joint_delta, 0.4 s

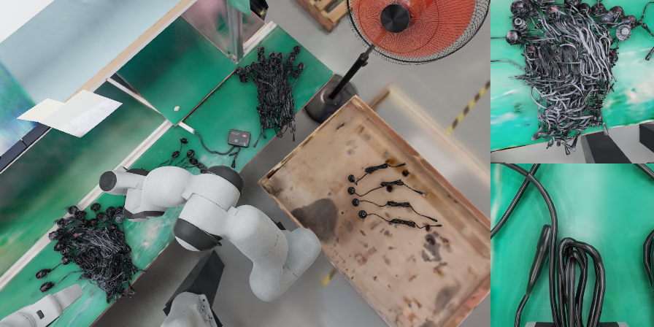R joints 7 44 24 -105 -28 142 -12, 545 86 176, -2 -2 -100, 97 26 -2, 24. L joints 11 -37 18 -155 10 120 65, 307 397 453, 4 -3 -100, 0 -100 3, 78. Camera 226 -239 1246, 13 -10 -99, -59 -81 0

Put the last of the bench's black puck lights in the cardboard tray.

R516522492524492509509517
